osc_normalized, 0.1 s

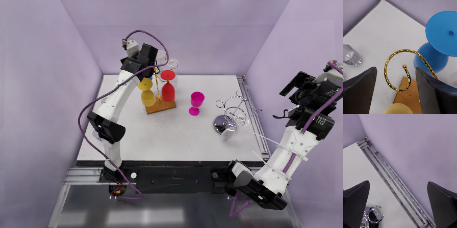R 251 -500 419, 77 -58 -26, -60 -80 -1, 85. L 471 211 341, 72 58 -38, 63 -78 1, 58. Camera -110 11 858, 51 0 -86, 0 -100 0

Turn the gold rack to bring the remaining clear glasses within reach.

[0.000, 0.000, 0.000, 0.000, 0.000, 0.000, -0.88, 0.000, 0.000, 0.000, 0.000, 0.000, 0.000, -0.26]
